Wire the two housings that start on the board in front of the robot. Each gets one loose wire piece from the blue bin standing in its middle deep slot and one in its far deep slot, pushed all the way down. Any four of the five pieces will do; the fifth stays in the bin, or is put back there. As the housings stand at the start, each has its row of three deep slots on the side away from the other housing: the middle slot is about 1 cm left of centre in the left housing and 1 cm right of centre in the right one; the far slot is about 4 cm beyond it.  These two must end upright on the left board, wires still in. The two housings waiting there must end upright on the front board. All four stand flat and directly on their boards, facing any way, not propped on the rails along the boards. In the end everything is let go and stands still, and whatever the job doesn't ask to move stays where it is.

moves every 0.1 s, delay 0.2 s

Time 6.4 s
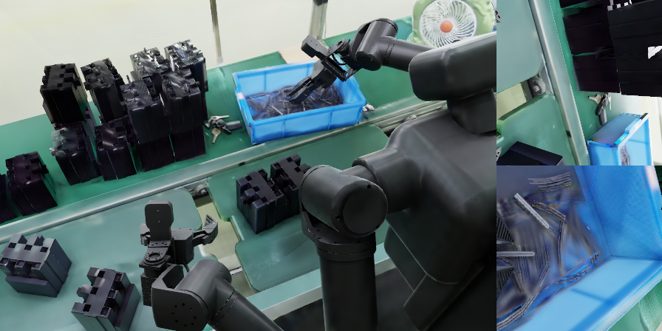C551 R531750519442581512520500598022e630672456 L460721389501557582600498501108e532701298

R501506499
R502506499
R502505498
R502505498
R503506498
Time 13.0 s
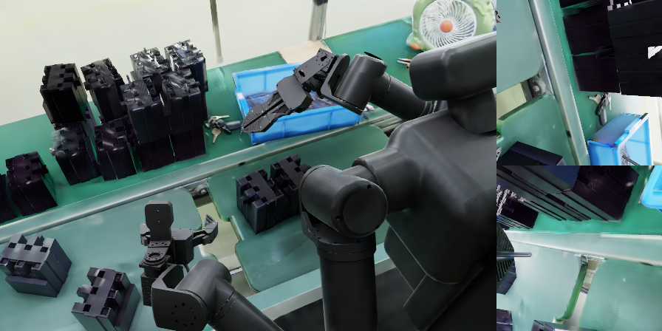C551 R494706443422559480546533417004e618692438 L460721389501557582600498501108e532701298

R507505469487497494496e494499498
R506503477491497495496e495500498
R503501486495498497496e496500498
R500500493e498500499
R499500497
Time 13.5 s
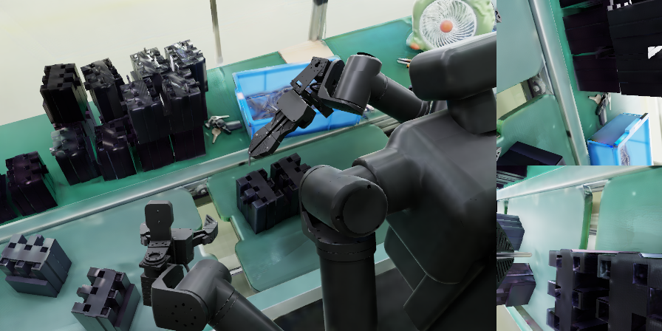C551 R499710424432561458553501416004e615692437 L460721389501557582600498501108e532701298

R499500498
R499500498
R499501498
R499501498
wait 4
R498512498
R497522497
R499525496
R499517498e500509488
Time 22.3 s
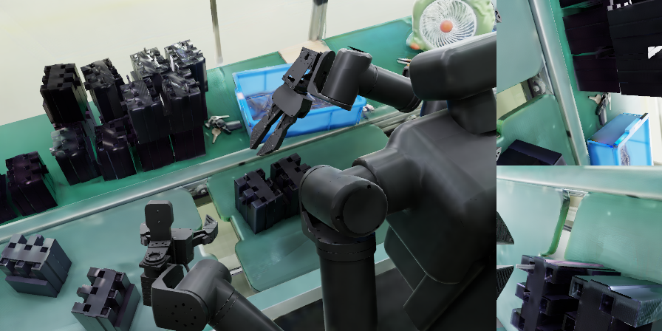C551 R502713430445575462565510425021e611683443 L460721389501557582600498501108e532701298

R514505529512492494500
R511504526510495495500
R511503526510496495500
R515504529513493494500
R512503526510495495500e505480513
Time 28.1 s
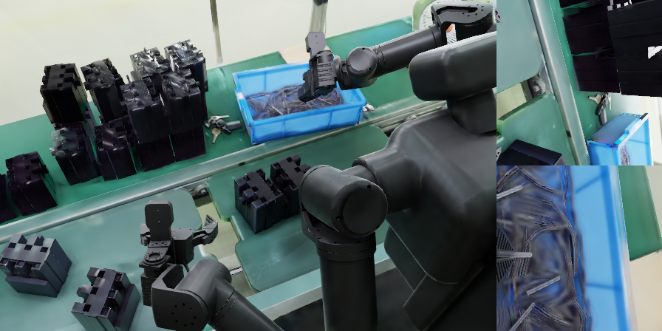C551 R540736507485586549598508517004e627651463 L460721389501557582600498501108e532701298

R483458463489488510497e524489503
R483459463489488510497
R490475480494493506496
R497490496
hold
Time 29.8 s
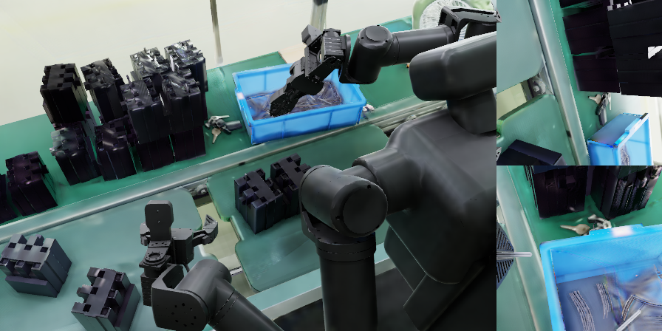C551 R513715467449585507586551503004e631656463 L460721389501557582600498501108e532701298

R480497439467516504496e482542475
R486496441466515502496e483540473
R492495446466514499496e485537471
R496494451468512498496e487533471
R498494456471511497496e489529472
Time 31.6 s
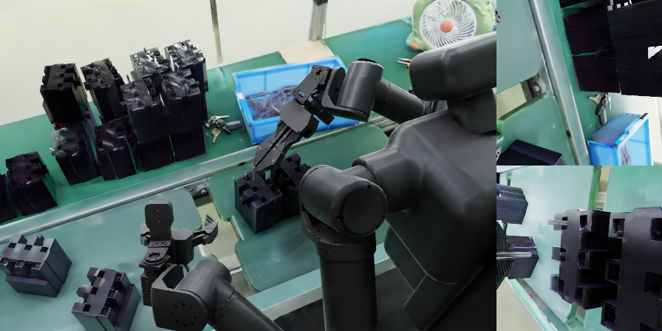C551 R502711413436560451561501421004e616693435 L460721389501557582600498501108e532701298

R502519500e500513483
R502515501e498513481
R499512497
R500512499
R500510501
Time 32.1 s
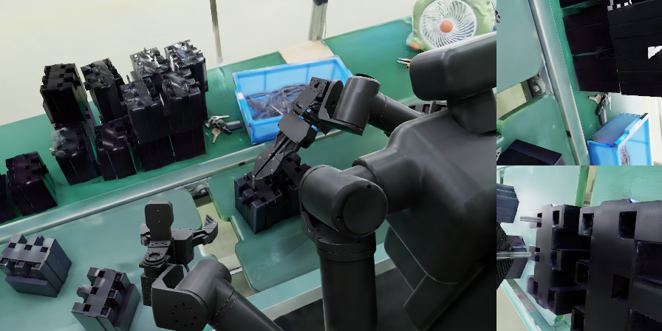C551 R502720413437560451561501421004e617698430 L460721389501557582600498501108e532701298

R501513501
R502515501e500505491
R503518502500501497497e501506491
R503520502500501497497
R505520503500502496497
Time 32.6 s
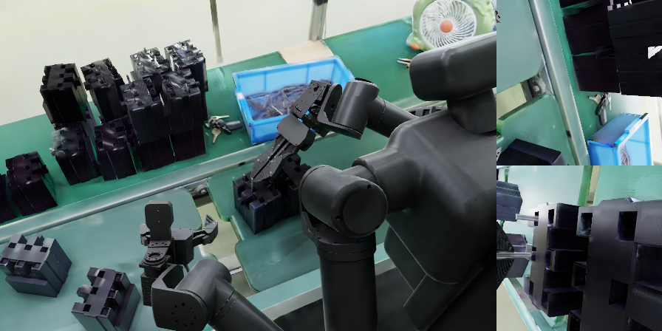C551 R501720412436558450562502422004e617700427 L460721389501557582600498501108e532701298

R506520504500502495497
R506519504500502495497
R506519504500502495497
R506519504500502496497
R506519504500502496497
R506519504500502495496
R507519504500502495497
R507519504500502495497
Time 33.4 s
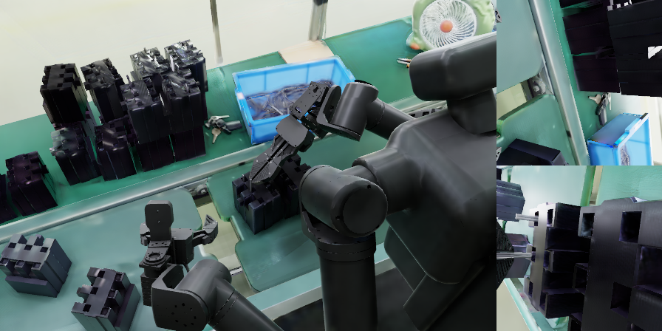C551 R500720412435557450563503422004e617700426 L460721389501557582600498501108e532701298

R506519504500502495497
R506519504500502495496
R507519504500501496497
R507519504500501496497
R507519504500502495497
R500500500500500500497
hold
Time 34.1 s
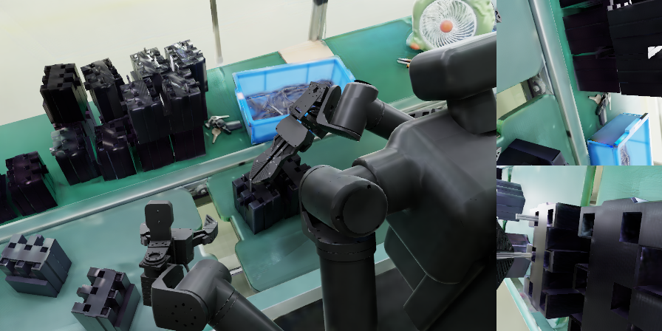C551 R500720412435557450563503422004e617700426 L460721389501557582600498501108e532701298

R501498500
R501498501
hold
hold
hold
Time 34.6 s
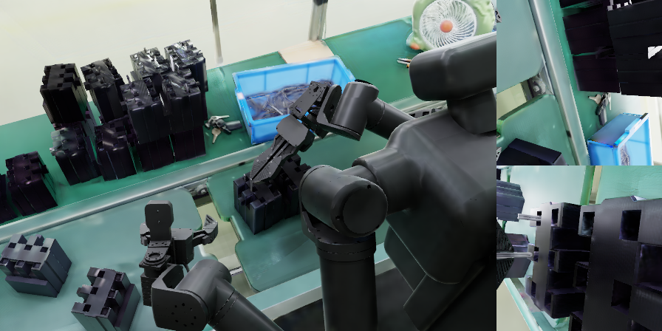C551 R500720412435557450562503422004e617700426 L460721389501557582600498501108e532701298

R504487503500501497497
R507474506500502494497
R502478504
R499491501
hold
hold
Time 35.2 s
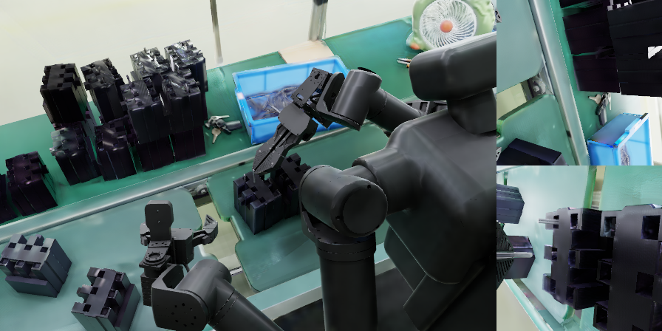C551 R502713413437561451561499421004e614697430 L460721389501557582600498501108e532701298

hold
R500501499499497502497e504499504
R499498499497492506497e509496511
R499498505496493506497e510495513
R500500508498498503496e506497508
R500501505
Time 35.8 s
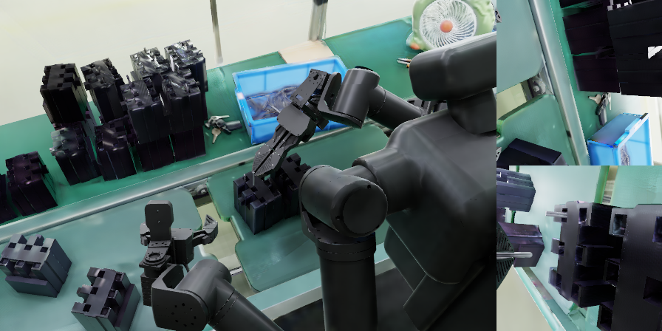C551 R502712411438556445567500425004e616696431 L460721389501557582600498501108e532701298

R500500502
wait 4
R500512501
R499520501
R501524499
R501515499e497510483
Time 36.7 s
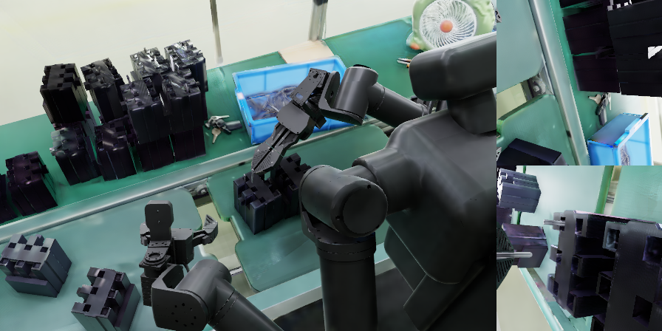C551 R501714413437553443568502427004e618696433 L460721389501557582600498501108e532701298

R501512499e496510482
R498509495
R500510498
R500508499
R500508499
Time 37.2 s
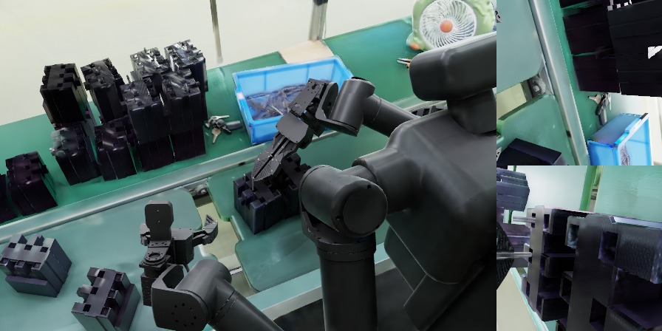C551 R501722414438554443568501427004e618699428 L460721389501557582600498501108e532701298

R500508499
R500509499
R500509499
R501507499
R501503499
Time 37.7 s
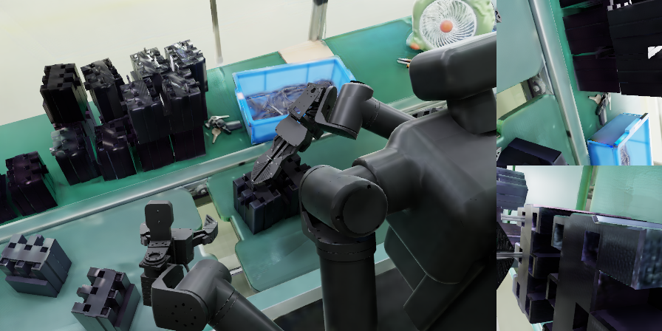C551 R501724413437553443568501427004e618700427 L460721389501557582600498501108e532701298

R501502499
hold
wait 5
R500500499500500500518
R500499499500500500518
R500499500500500500514e499499502 Le500500500
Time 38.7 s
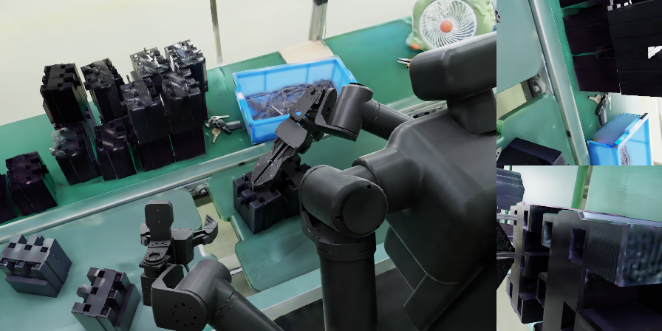C551 R501726413438554443568501426004e619700427 L460721389501557582600498501108e532701298

R500479502501500500506
R500458503502500500500
R500449514509498502500
R502451524514497503500
R504455530516497502500
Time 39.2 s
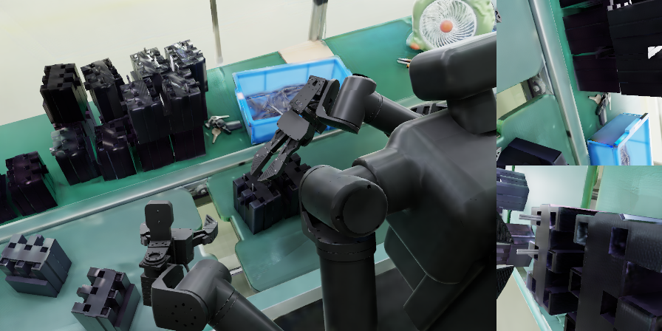C551 R502719414438555444568500426021e618699429 L460721389501557582600498501108e532701298

R506458531516497502500
R503474519509498501500
R500491507
hold
hold
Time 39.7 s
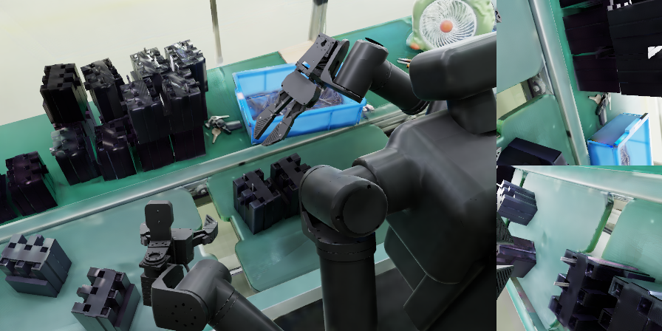C551 R504699426439565454571519432021e615687442 L460721389501557582600498501108e532701298

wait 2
R499501502502500500500e500499501
R495505508507500501500e500497503
R490511519515498502500e501493506
R488517529521497502500e501489510
R487520538527496502500e502486513
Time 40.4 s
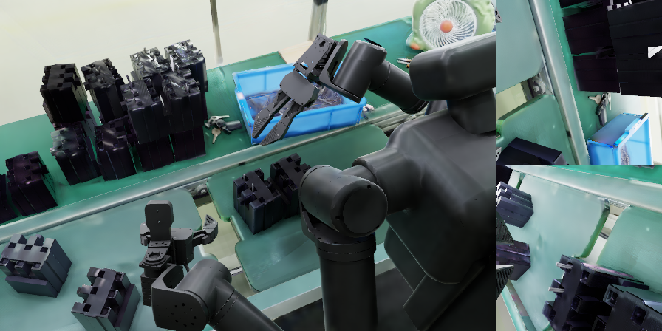C551 R502700428439567459571525434021e615685443 L460721389501557582600498501108e532701298

R487522544532493501500e502483514
R488523549535491500500e502480516
R492524553537488499500e504477517
R497525555538485497500e505476517
R504526557538483494500e505475516
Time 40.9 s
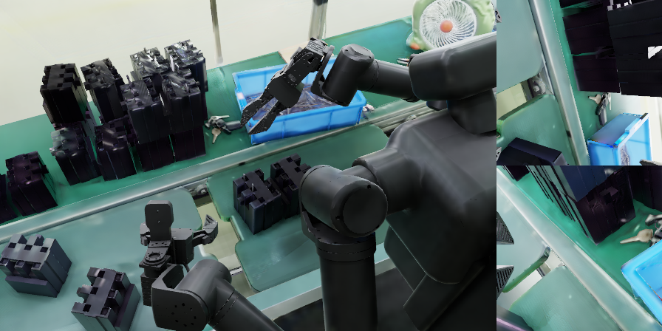C551 R495711449439579492576556468021e615677449 L460721389501557582600498501108e532701298

R512527557536481491500e506474515
R520528558534481488500e507474514
R528529560530482485500e507475513
R535528558526483483500e506476511
R541524557522485482500e507478509
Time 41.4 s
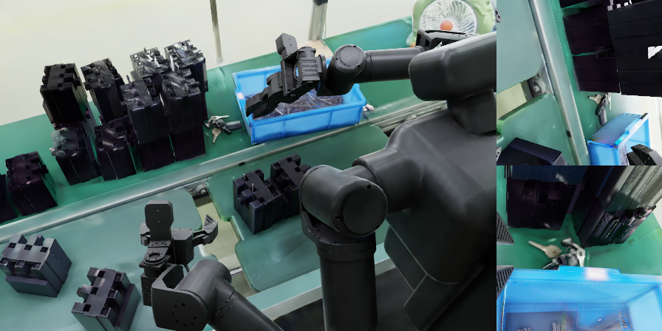C551 R499725477446581525583545532021e618665457 L460721389501557582600498501108e532701298

R542520552518488483500e507481508
R539514545514491485500e506484506
R532510533510494488500e505488504
R519504520505497493500e503493502
R508501508502499498500e501497501
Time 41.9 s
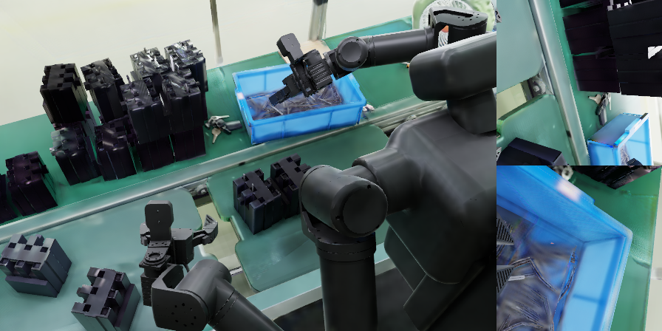C551 R518736502463583542579505561021e621656461 L460721389501557582600498501108e532701298

R501499503
hold
hold
hold
R499515499
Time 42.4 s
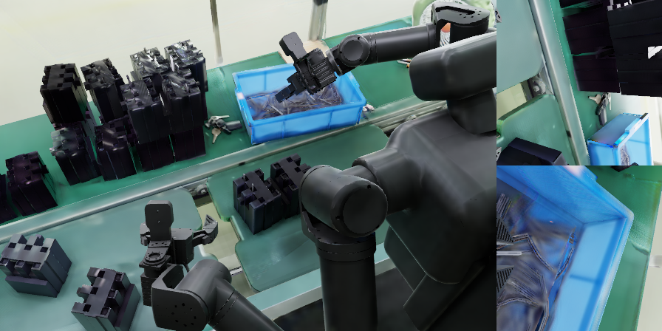C551 R522737506465583544578500562021e622654461 L460721389501557582600498501108e532701298

R500530499
R502527497
R502527497
R499531499
R502527497
R501512497499499499479
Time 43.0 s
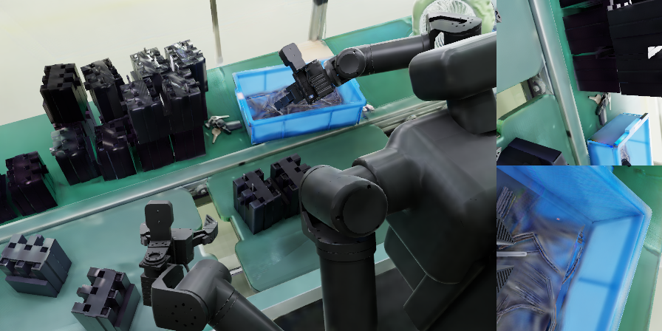C551 R522747507464582544578500562021e620659460 L460721389501557582600498501108e532701298

R500500500500500500479
R500500500500500500487
R499501498
hold
hold
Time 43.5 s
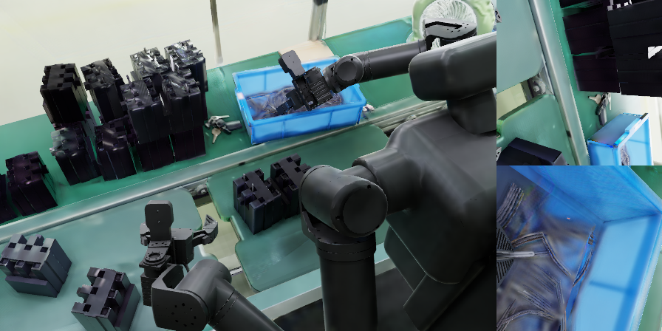C551 R522751506464583544578500563004e619661459 L460721389501557582600498501108e532701298

hold
R500484500
R500467500
R498456502
R498455502
R498456502
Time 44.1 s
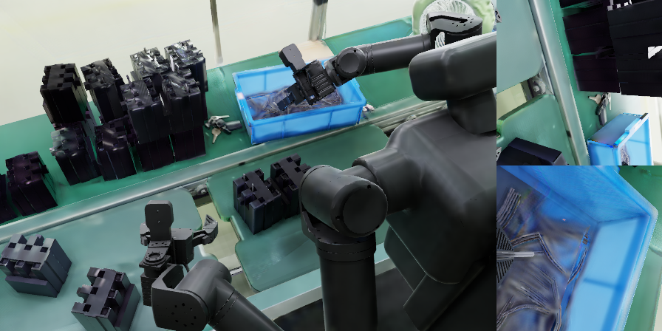C551 R522744506465583543578500563004e621657460 L460721389501557582600498501108e532701298

R498456502
R498473501
R498490501
hold
hold
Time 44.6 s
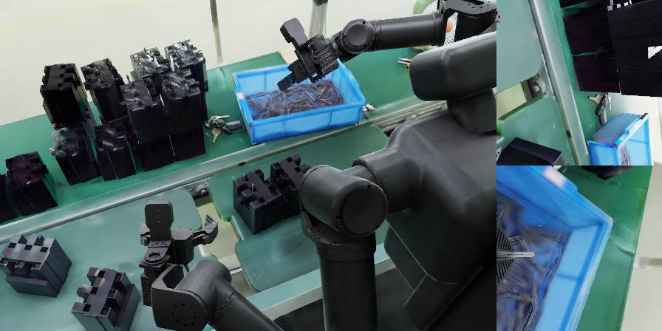C551 R522726506464583544578500563004e624649463 L460721389501557582600498501108e532701298

R498500497499500501496e500501500
R492500489497502503496e500505499
R484499479494504507497e500510498
R476499468490505511497e500516497
R471497460487507514497e500521496
R471494455484509515497e500524494
R472491451480511515497e501527492
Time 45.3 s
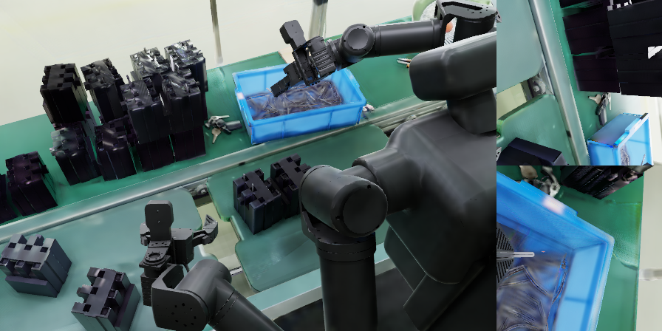C551 R515725498457582538581516556004e624654462 L460721389501557582600498501108e532701298

R475488452477514516497e501530490
R480486454474516516497e503533488
R488486456471518514497e504534486
R495486459469519512497e505534484
R501487462468519510496e506534482
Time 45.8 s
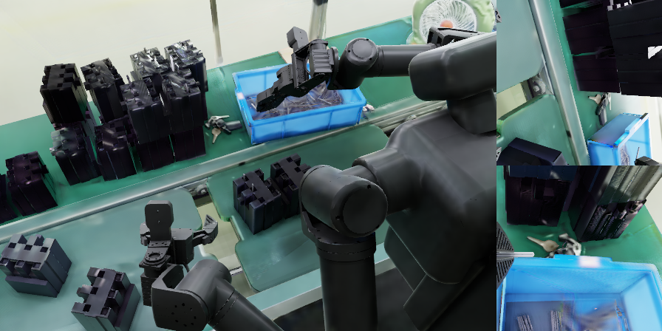C551 R503719475442579519581555519004e625668457 L460721389501557582600498501108e532701298

R508489466466519508496e507534480
R514491468465518506496e509533479
R519493470466518504496e510531478
R522495471466516502496e510529477
R523496471467514502496e511527476
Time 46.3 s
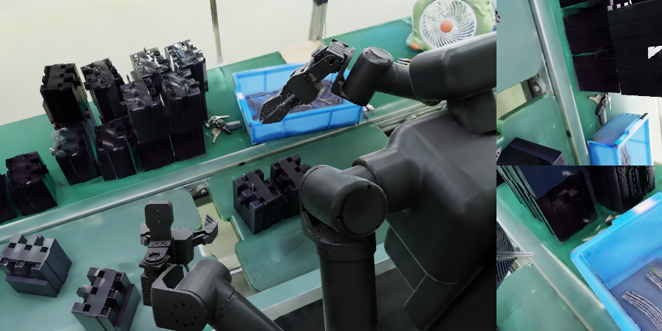C551 R507714458434575494568557455005e630685448 L460721389501557582600498501108e532701298

R524496474470513501496e511524477
R525496474472510500496e511521478
R523495477475508500496e510518480
R521496482479507500496e509514482
R517496485483506500496e507511485
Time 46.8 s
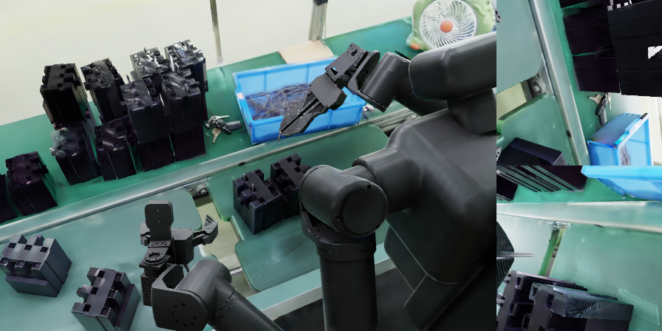C551 R520712444430565471553521418004e635696438 L460721389501557582600498501108e532701298

R512497488488504499496e505508489
R507498492493502500496e502504494
R502498497497501501496e501502497
hold
hold
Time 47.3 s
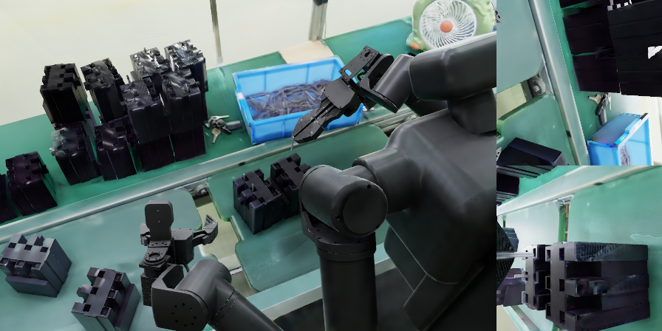C551 R527711438428558462547500412004e638701432 L460721389501557582600498501108e532701298

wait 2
R497512499
R494522498
R495525496
R497515496
R499512497
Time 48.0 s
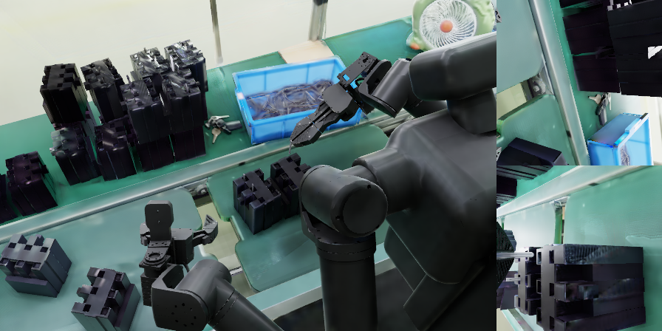C551 R525716438427557463546501411004e639703430 L460721389501557582600498501108e532701298

R499512499
R500513499
R500511499
R501513499
R502516499
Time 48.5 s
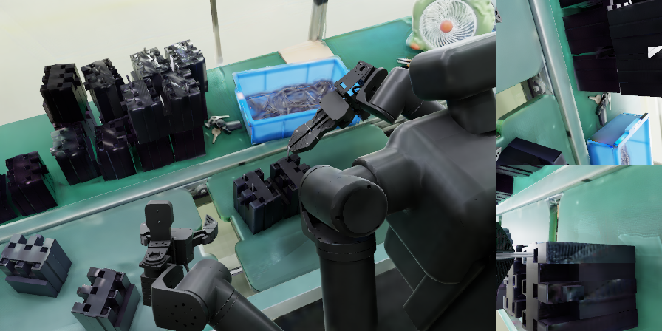C551 R525720437427557462547502412005e639704427 L460721389501557582600498501108e532701298

R503518500499501497497
R503520501498501497497
R501508499e498503494
R501504500
hold
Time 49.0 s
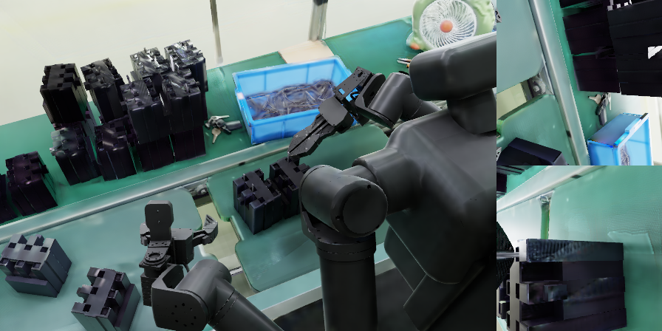C551 R525725437427557462547500412004e640705426 L460721389501557582600498501108e532701298

hold
hold
R499500499500500499518
R500499499500500499518
R500475499500499500515
R500452500501500500506
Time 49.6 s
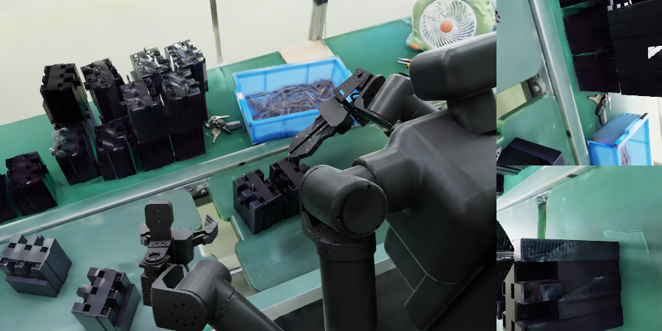C551 R525726437428557462546500411006e640705424 L460721389501557582600498501108e532701298

R497463502
R497487501
hold
hold
hold
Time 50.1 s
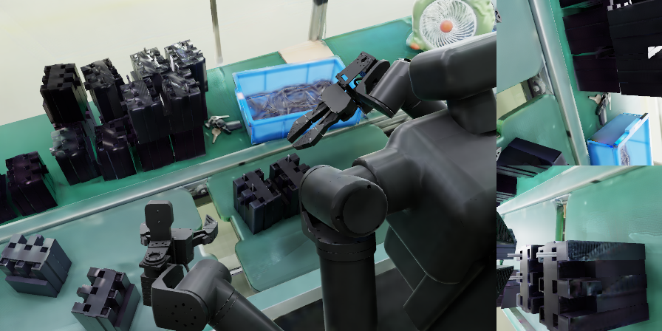C551 R525714437427558462546500411021e637703429 L460721389501557582600498501108e532701298

R499501503501500500500e500499501
R498505512506500500500e501498504
R496510524514500499500e502495507
R496515535521500498500e502493511
R495516544526499497500e503490514
R496517551531497496500e504488517
R498515557535495495500e505486519
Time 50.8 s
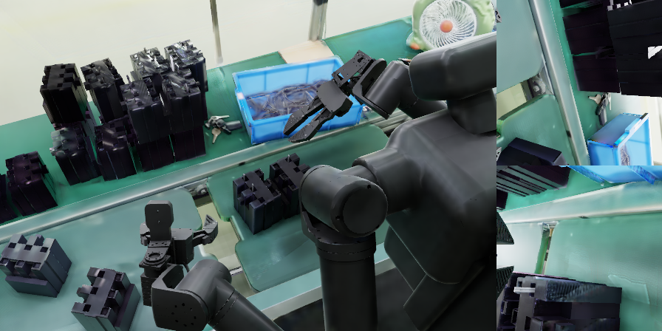C551 R523717446428564474547517413021e637701432 L460721389501557582600498501108e532701298

R500513559538493493500e506484520
R502511560540490491500e507482521
R505510557540487489500e508481520
R510512556540485486500e509480520
R514514552538483483500e509480519
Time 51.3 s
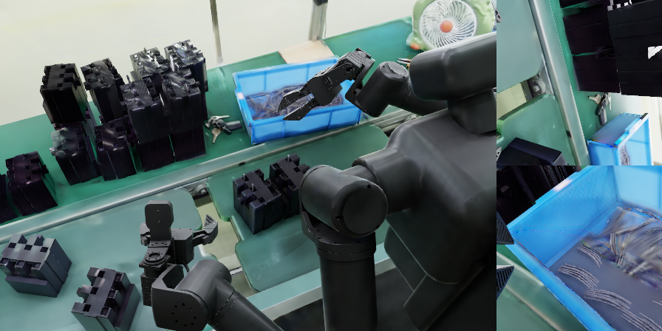C551 R521724478436575518561563453021e640693442 L460721389501557582600498501108e532701298

R518516549535482481500e509479517
R524519546532482479500e510480516
R530522544529483477500e510480514
R535523542524485477500e509481512
R538522539520487477500e509483511
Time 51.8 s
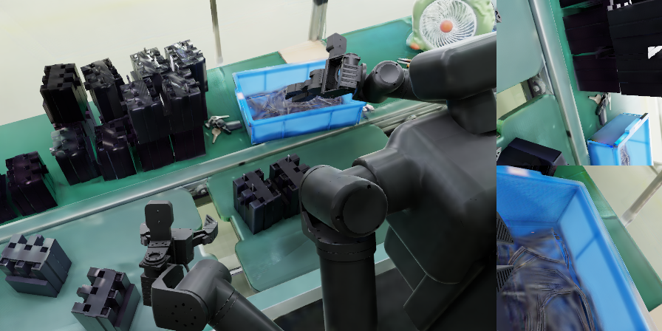C551 R529733504449571548585548519021e644683450 L460721389501557582600498501108e532701298

R538519535516490479500e508485509
R534515529512492482500e506488506
R528510523508494487500e505491504
R518505514505497493500e504495503
R508502506502499497500e502498501
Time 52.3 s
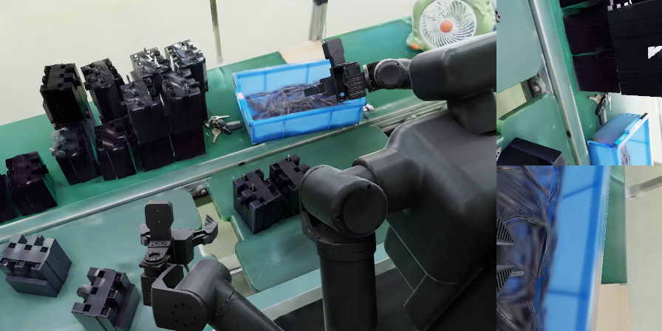C551 R547743520463571560588505547021e648676455 L460721389501557582600498501108e532701298

R501501501
hold
R499498501
R499498501
R499498501
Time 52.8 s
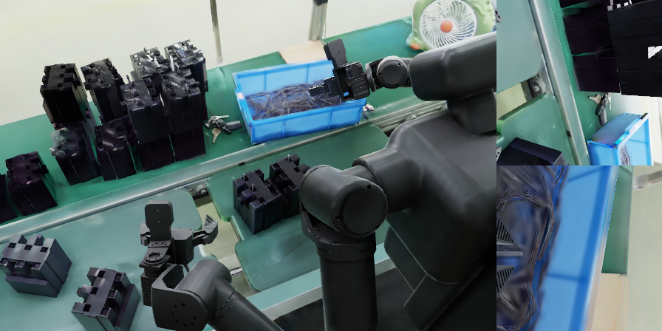C551 R550744523466571562587500549021e649675455 L460721389501557582600498501108e532701298

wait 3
R500515500
R499530500
R502530497
R502515496499501499479
R501505498500501500479
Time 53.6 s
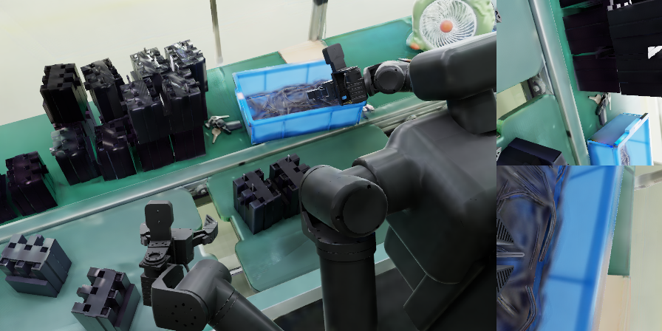C551 R549749524465570562587500549021e647677454 L460721389501557582600498501108e532701298

R501505497500500500487
R501504498
R501504498
R501504497
R501480496502501502497
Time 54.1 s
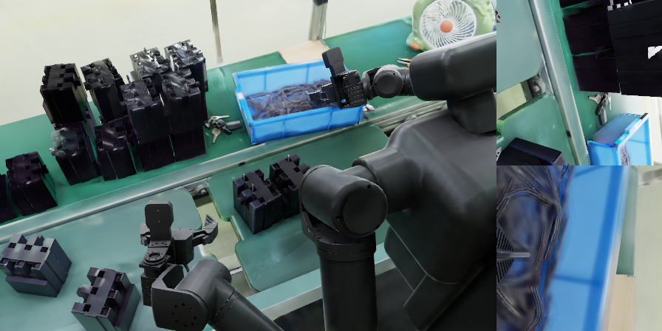C551 R549751524466570563588500548004e647678454 L460721389501557582600498501108e532701298

R500456495505502505496
R497441492509504510496
R495439487512505513496
R496467488507502508496
R499492495
R503498502
